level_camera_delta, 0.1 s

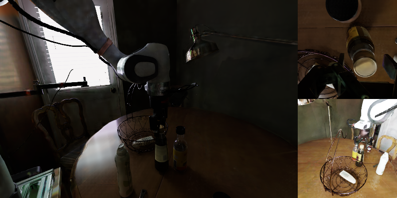R 34 277 463, 0 100 0, -45 0 -89, 66. Camera 466, -1 27 96, 100 5 0

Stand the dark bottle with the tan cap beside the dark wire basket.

R500500500500500500459
